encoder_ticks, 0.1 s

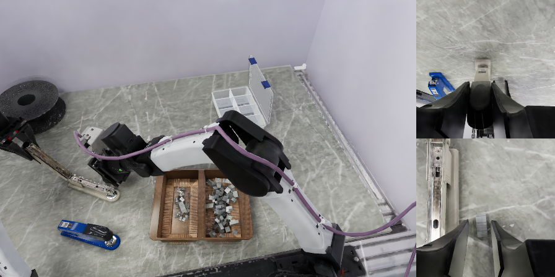R joints 54 132 91 4 -6 -4, 335 188 25, 38 71 -59, 88 -48 -1, 27. L joints 16 132 125 -91 7 -44, 388 371 105, -10 -16 -98, 87 -49 0, 27. Camera -137 -12 711, 62 -11 -77, -18 -98 0
2666,3555,3087,2096,1982,2004,27,2231,3554,3470,1015,2125,1545,27

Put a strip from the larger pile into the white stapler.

2665,3555,3089,2091,1987,2006,27,2231,3554,3470,1015,2125,1545,21
